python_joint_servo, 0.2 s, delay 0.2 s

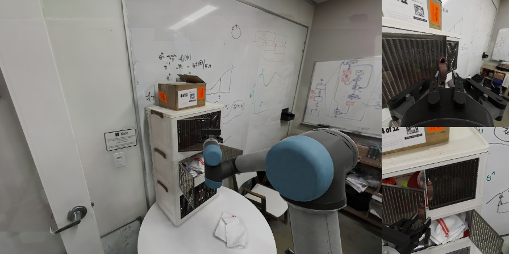R joints -179 -73 108 -209 -124 3, 662 11 682, 84 -54 -10, -54 -84 1, 34. Camera -17 497 1009, 84 -45 -31, -47 -88 -1
arm.servo_j([-3.121, -1.271, 1.885, -3.640, -2.162, 0.060])
arm.gripper.move(0.034)

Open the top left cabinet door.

arm.servo_j([-3.080, -1.299, 1.916, -3.648, -2.240, 0.067])
